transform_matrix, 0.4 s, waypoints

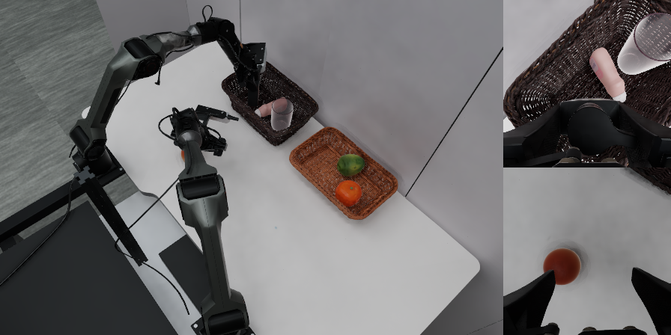R 267 141 89, 27 17 -95, 54 -84 1, 98. L 539 226 123, 31 -32 -90, -71 -71 1, 62. Camera -82 -496 1119, 34 40 -85, 76 -65 0
right matrix: 0.794 0.545 0.271 0.267 0.519 -0.839 0.166 0.141 0.318 0.009 -0.948 0.089; gripper: 0.098
left matrix: 0.638 -0.705 0.309 0.539 -0.630 -0.709 -0.318 0.226 0.443 0.008 -0.896 0.123; gripper: 0.062

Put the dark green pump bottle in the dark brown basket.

right matrix: 0.791 0.545 0.277 0.255 0.521 -0.838 0.161 0.164 0.320 0.017 -0.947 0.086; gripper: 0.099
left matrix: 0.641 -0.704 0.305 0.540 -0.624 -0.709 -0.327 0.225 0.447 0.019 -0.895 0.103; gripper: 0.021
